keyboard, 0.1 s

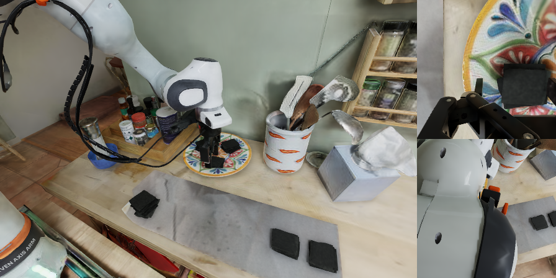R -24 492 551, -2 100 -9, 33 9 94, 76. Camera 524, -4 58 81, 100 7 0

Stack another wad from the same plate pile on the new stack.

> x1
